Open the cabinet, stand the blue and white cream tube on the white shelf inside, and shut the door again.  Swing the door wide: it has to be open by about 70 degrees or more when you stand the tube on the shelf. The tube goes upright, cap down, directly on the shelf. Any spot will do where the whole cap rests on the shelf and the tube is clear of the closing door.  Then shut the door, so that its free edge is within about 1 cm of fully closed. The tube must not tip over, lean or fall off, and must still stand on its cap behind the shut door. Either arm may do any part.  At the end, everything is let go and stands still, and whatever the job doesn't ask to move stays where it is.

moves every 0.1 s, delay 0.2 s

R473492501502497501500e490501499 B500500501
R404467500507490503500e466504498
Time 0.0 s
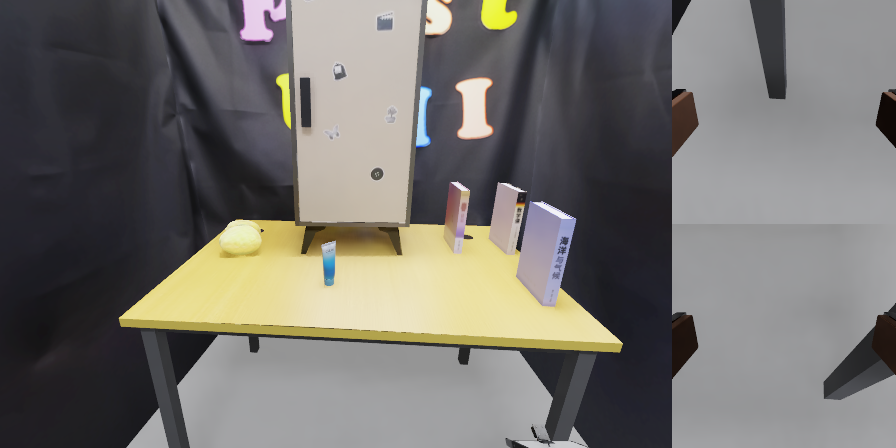C519 R622702397501567575600499499074e623666257 L382716376497567574600503501074e379669236 E500519

R332430491513483507500e439505495
R389451491509489505500e459502497
R384431478511489507500e454499495
R407442481509491506500e463499496
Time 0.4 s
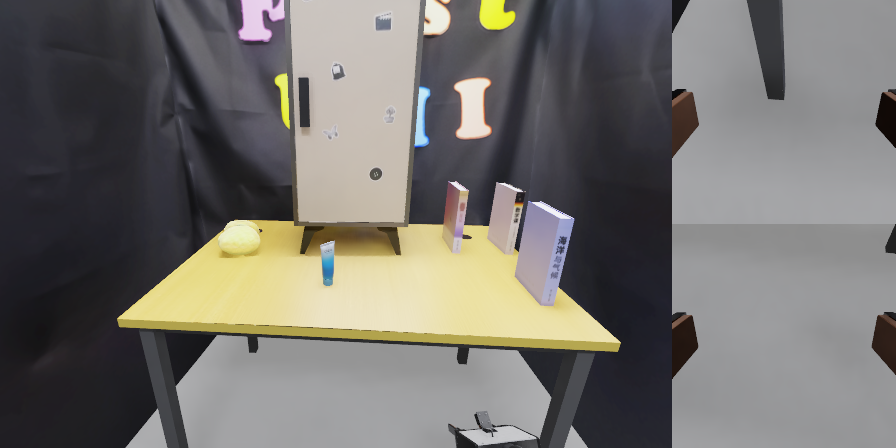C519 R578684395486557581599504515074e608667256 L381716376497567574600503501074e379669236 E500519

R400423468511489509500e457495494
R424438474509492507500e467496495
R431434468510493508500e467494494
R433429464510493509500e467494493
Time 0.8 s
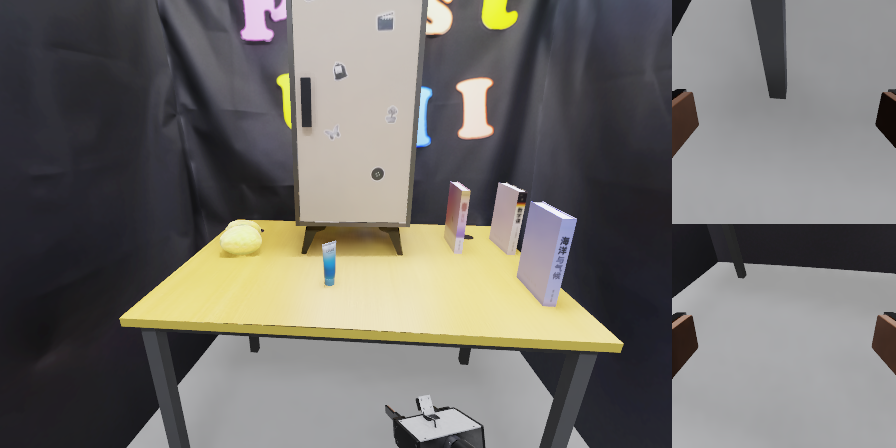C519 R536655384468542585595511530074e592666254 L382716376497567574600503501074e379669236 E500519

R469467483504496505500e484496497
R495495498
hold
hold
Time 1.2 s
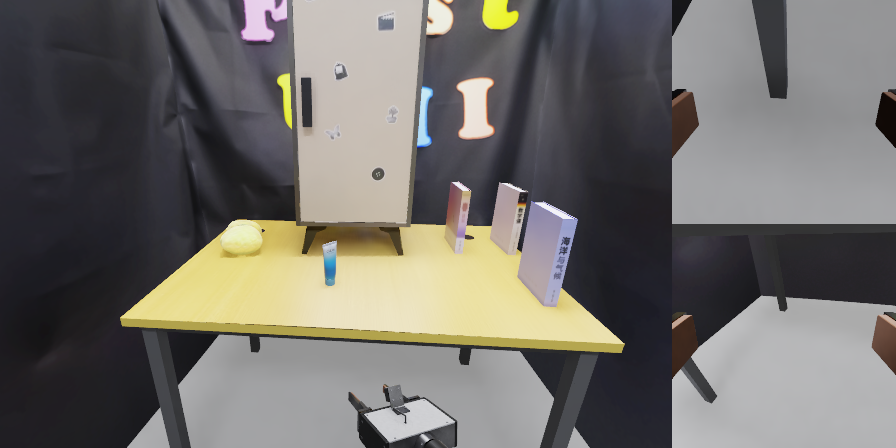C519 R517636374458530586591516539074e582664252 L382716376497567574600503501074e379669236 E500519

hold
R498492503501500500500e497498505
R494472512504500500500e494494520
R488445521508500501500e491488539
R483420526512500503500e489480555
R480401525515500503500e486471565
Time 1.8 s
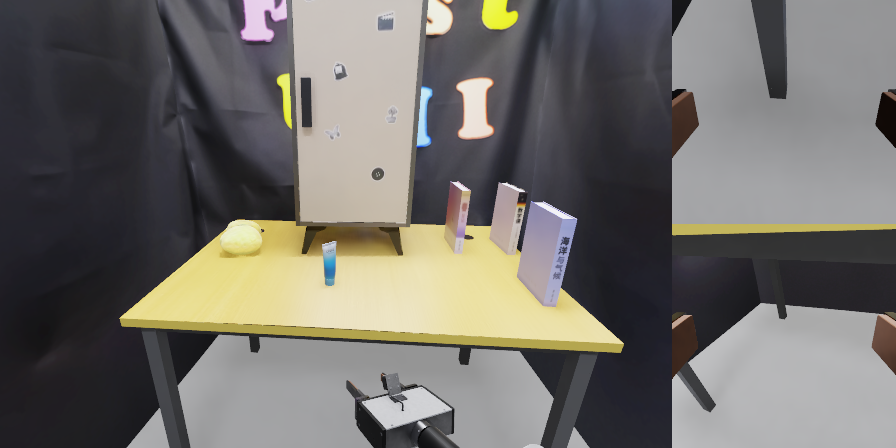C519 R515627378458526587591514539074e580661259 L382716376498567574600503501074e379669236 E500519

R477387519516500503500e484461569
R476378510517500503500e482451570
R476376498518499503500e483445564
R477382488517499503500e484442556
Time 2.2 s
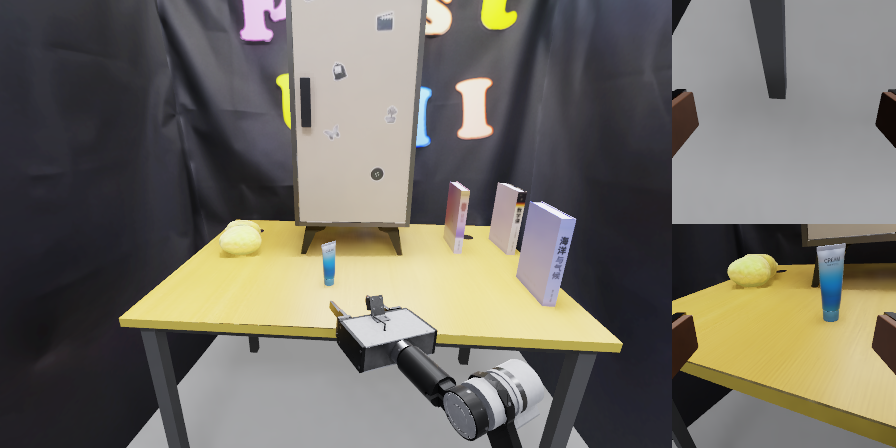C519 R506583387458505591591509541074e574648286 L382716376497567574600503501074e379669236 E500519

R480395480515500502500e485443545
R483412476513500502500e487450534
R487434478511499501500e491461523
R492463486506499500500e495477512
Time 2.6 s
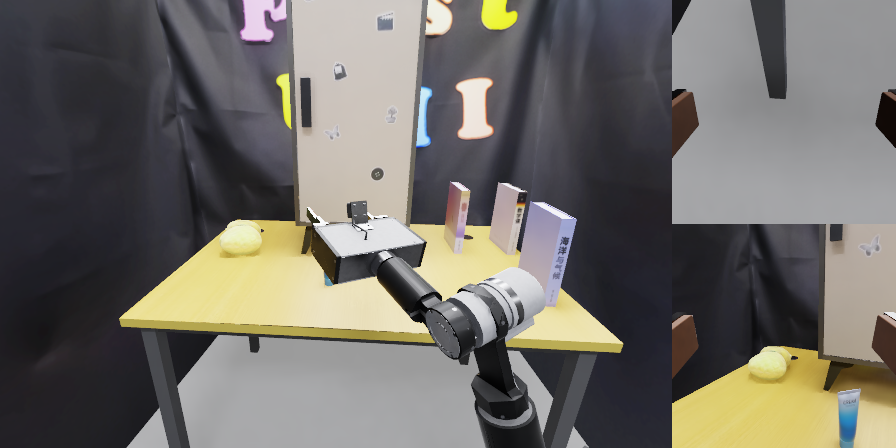C519 R497535382458482589590503543074e568625308 L382716376497567574600503501074e379669236 E500519

R497487495e498491505
R500497499
hold
hold
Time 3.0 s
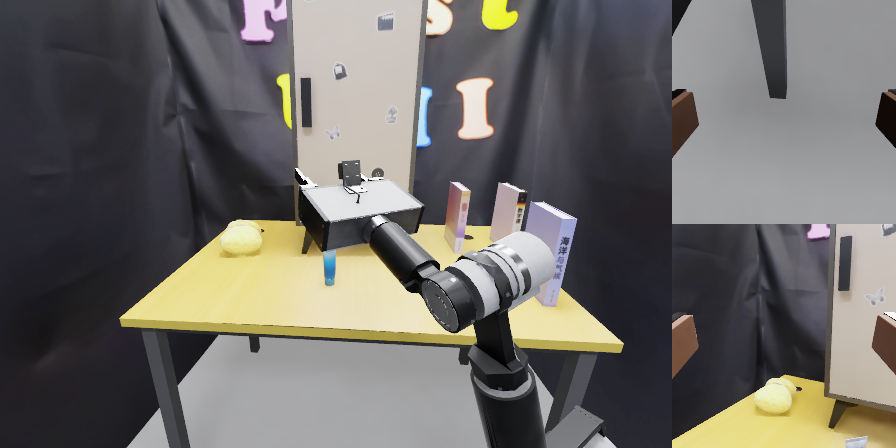C519 R494521377457475587590500544074e565615313 L382716376497567574600503501074e379669236 E500519

hold
L509494505501501499500e502500504
L535478516503504498500e506500514
L566455529505508496500e512500528
L592432535507512495500e518498540
L609412533510514494500e522495549
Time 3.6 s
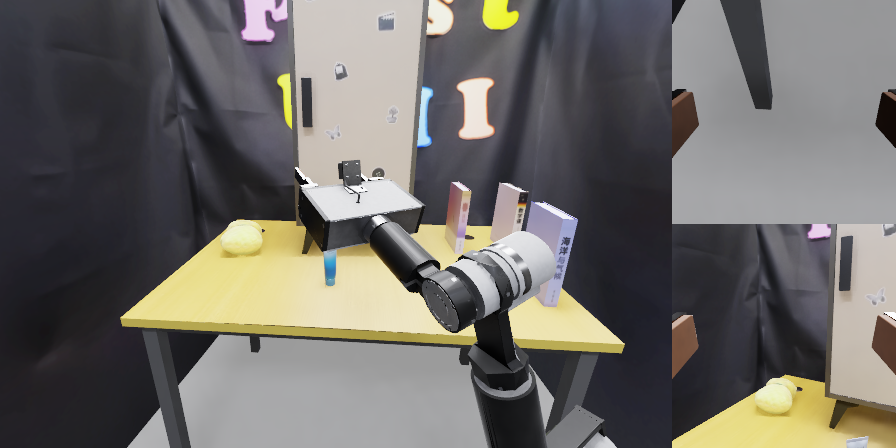C519 R494521377457475587590500544074e565615313 L393709381503565576600500496074e381668241 E500519

L618396524512516494500e525491554
L618386510512517495500e528486557
L612383494513517495500e529482556
L600388480513516496500e528479551
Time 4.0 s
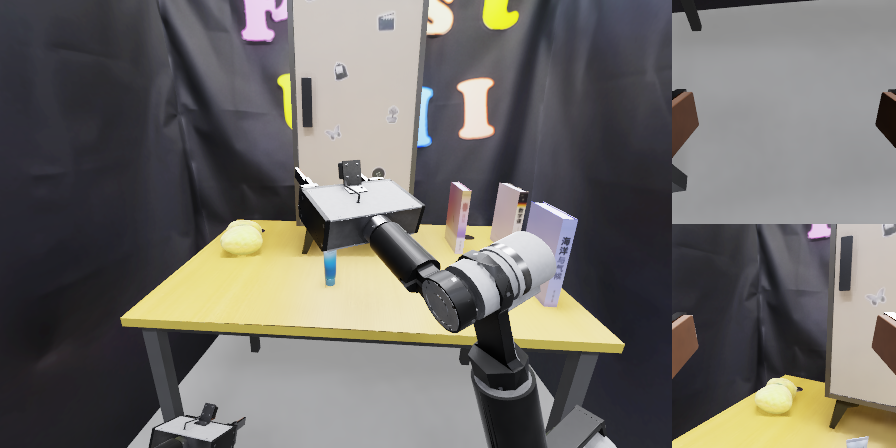C519 R494521377457475587590500544074e565615313 L442669392525553581596495473074e391666262 E500519

L583402470512515498500e526478545
L565419467511512498500e521479536
L546442470508509499500e516483527
L525466482505506500500e510489515
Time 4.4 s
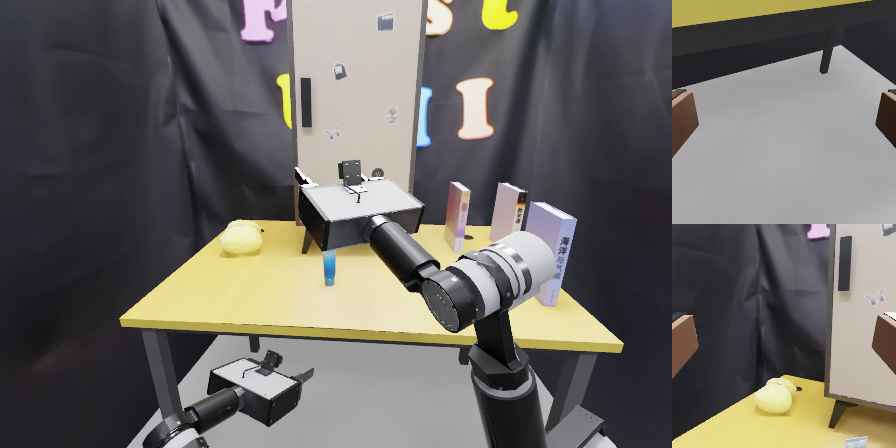C519 R494521377457475587590500544074e565615313 L482624383547536581587497451074e402658282 E500519

L508488494e503496505
L502498499
hold
hold
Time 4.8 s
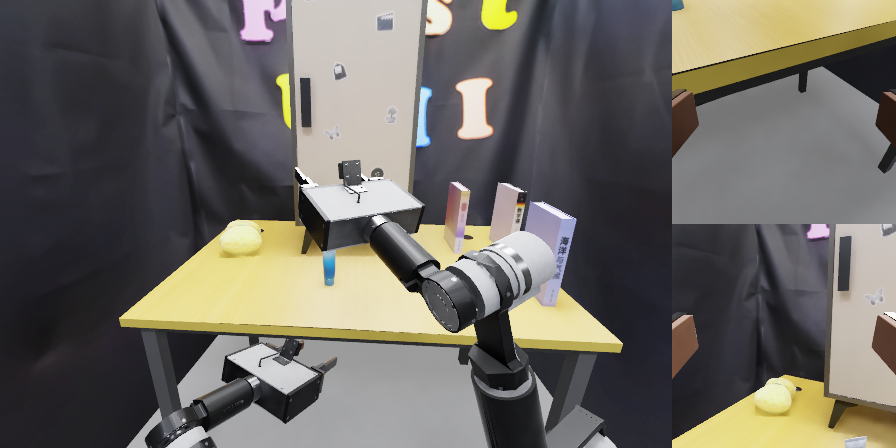C519 R494521377457475587590500544074e565615313 L492612376552531579583500445074e406653289 E500519

hold
R500494500 L500496501
R500488500 L500492502
R499486500 L500490503
R499486500 L500490503
R500486500 L500490502
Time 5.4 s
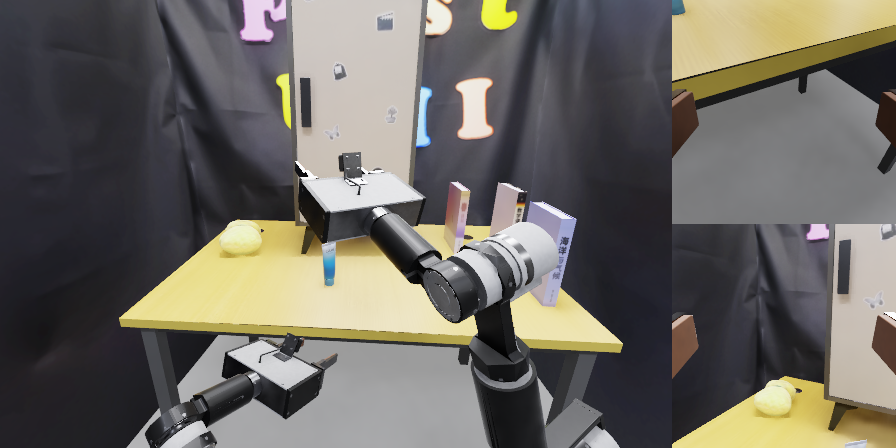C519 R494518377457475587590500544074e564612314 L492610377552531579583500445074e406652291 E500519

R500486500 L500490502e496492512
R500486499 L500490503e495491513
R500493499 L500495502
R499493500 L500495502
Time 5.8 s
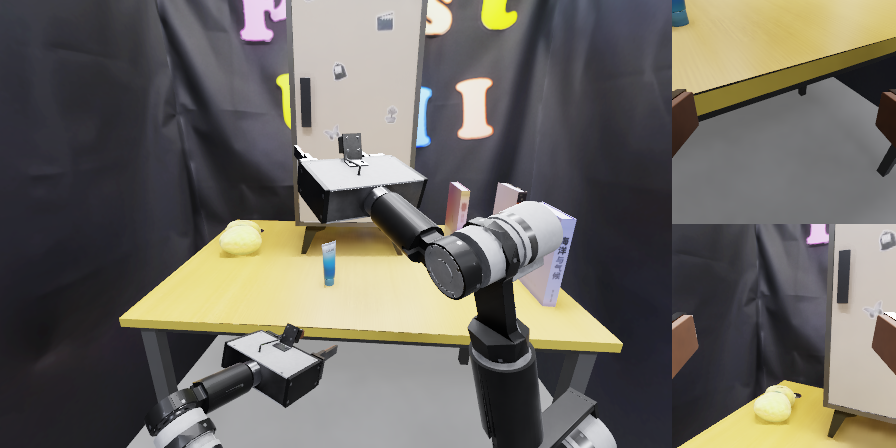C519 R494512377457475587590500544074e561608315 L492606378552531579583500445074e407649295 E500519

R500488501 L500492502
R500486500 L500490502
R500485500 L500490503
R500485500 L500490503e493485503
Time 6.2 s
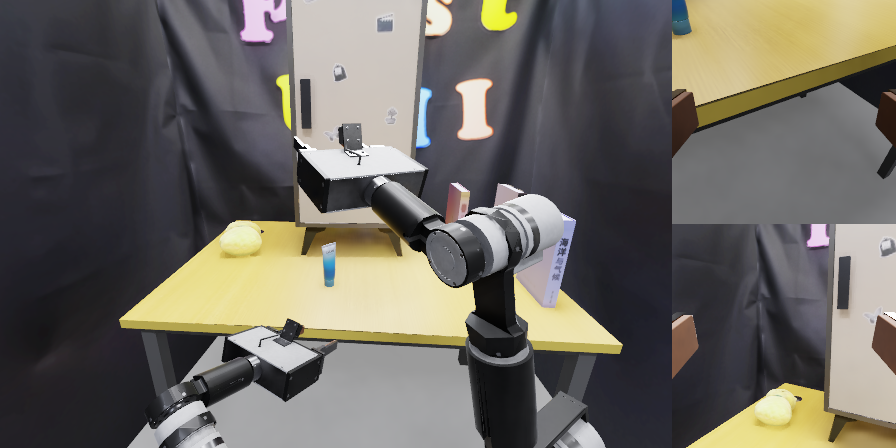C519 R494509377457475587590500544074e557606313 L492604379553531579583500445074e406647296 E500519

R500485500 L500490502e492485503
R500485500 L499490503
R500491500 L500494502
R500491500 L500494501
